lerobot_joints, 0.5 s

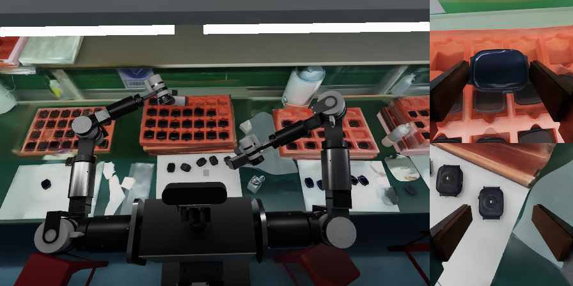R joints 19 87 -30 -112 62 55 97, 417 -170 90, 46 22 -86, 44 -90 0, 56. L joints -10 88 5 -63 112 -69 118, 710 131 205, 61 -5 -79, -8 -100 1, 52. Camera -146 -42 1271, 49 -2 -87, -3 -100 1
{"right_j1.pos": 19.1, "right_j2.pos": 87.2, "right_j3.pos": -30.3, "right_j4.pos": -112.2, "right_j5.pos": 62.1, "right_j6.pos": 54.8, "right_j7.pos": 96.9, "right_grip.pos": 75, "left_j1.pos": -9.7, "left_j2.pos": 87.6, "left_j3.pos": 5.3, "left_j4.pos": -62.6, "left_j5.pos": 111.6, "left_j6.pos": -69.2, "left_j7.pos": 118.5, "left_grip.pos": 70}

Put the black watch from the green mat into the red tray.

{"right_j1.pos": 13.1, "right_j2.pos": 91.1, "right_j3.pos": -31.5, "right_j4.pos": -106.8, "right_j5.pos": 56.3, "right_j6.pos": 55.4, "right_j7.pos": 99.5, "right_grip.pos": 73, "left_j1.pos": -6.3, "left_j2.pos": 90.4, "left_j3.pos": 7.2, "left_j4.pos": -50.3, "left_j5.pos": 110.8, "left_j6.pos": -65.7, "left_j7.pos": 123.5, "left_grip.pos": 56}
